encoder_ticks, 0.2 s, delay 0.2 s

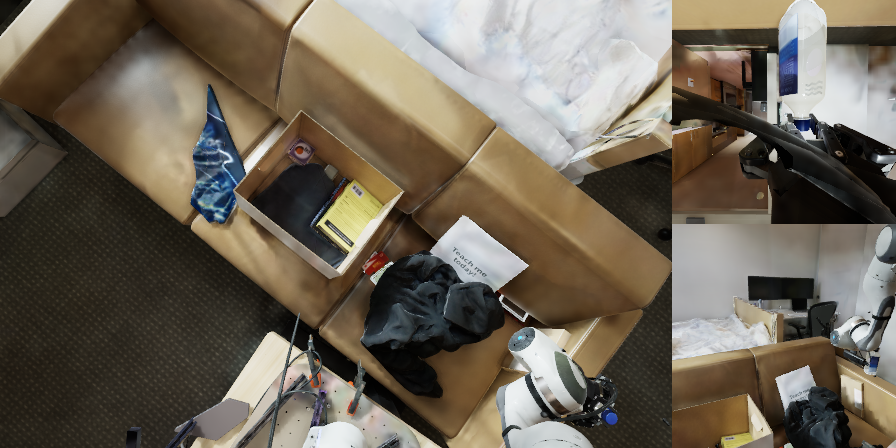R joints -29 34 0 -118 -102 117 153, 455 -473 428, -9 -94 -32, 99 -10 2, 30. Camera 411 292 1505, 6 4 -100, 55 -83 0
1717,2430,2051,700,890,3379,3786,30

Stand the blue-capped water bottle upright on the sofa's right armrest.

1714,2463,2049,723,881,3377,3796,0
